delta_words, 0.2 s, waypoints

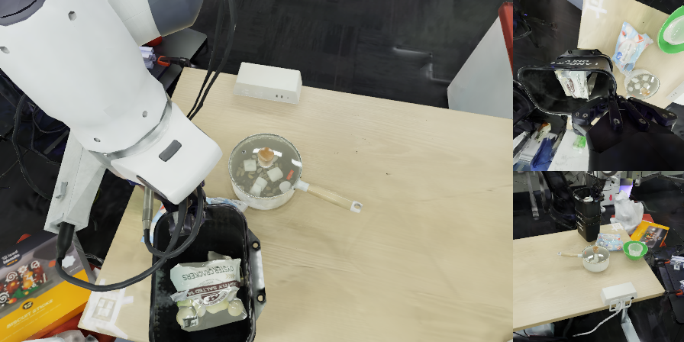R -77 456 166, 21 98 -8, -8 10 99, 3. Camera 765, 0 89 45, 100 0 0

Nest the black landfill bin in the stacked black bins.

R open 22
